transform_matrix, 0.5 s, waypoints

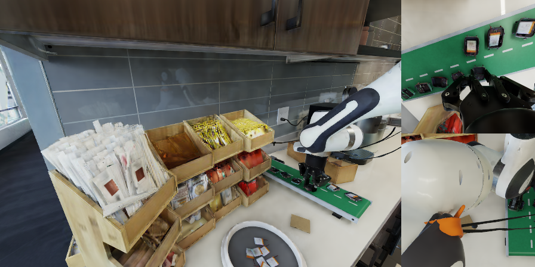R 430 -235 50, 0 0 -100, -95 31 0, 36. Camera 167 491 528, 81 -49 -32, -53 -85 -4
matrix: -0.312 -0.950 -0.004 0.430 -0.950 0.312 -0.002 -0.235 0.003 0.003 -1.000 0.050; gripper: 0.036

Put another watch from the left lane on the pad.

matrix: -0.301 -0.954 -0.002 0.429 -0.954 0.301 -0.002 -0.232 0.002 0.002 -1.000 0.080; gripper: 0.000
